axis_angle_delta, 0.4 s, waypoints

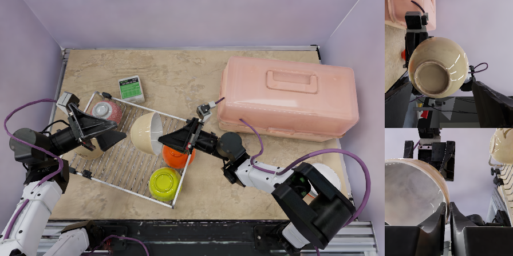R 276 73 219, 37 93 8, 0 9 -100, 5. L 282 188 287, 49 -87 0, 0 0 100, 78. Camera 79 -16 847, 34 1 -94, 0 -100 -1

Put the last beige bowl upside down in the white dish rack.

right position: 0.0 -0.3 1.2; rotation: 0.62 -0.75 -0.23 2.9; gripper: 0.0
left position: 0.0 0.0 0.0; rotation: -0.23 0.96 0.18 1.0; gripper: 7.9
